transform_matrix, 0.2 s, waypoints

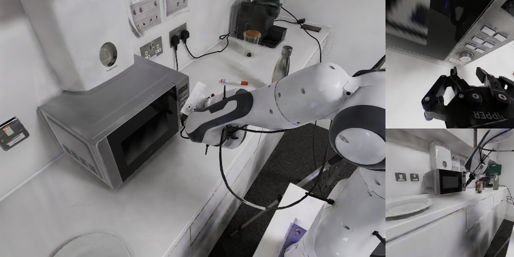R 588 -166 98, 68 -21 -70, 11 -92 39, 53. Camera 149 442 769, 42 -57 -70, -81 -58 -1
matrix: 0.721 0.108 0.684 0.588 0.340 -0.916 -0.214 -0.166 0.603 0.388 -0.697 0.098; gripper: 0.053

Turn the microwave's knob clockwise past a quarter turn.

matrix: 0.716 -0.004 0.698 0.597 0.270 -0.921 -0.282 -0.167 0.644 0.390 -0.658 0.092
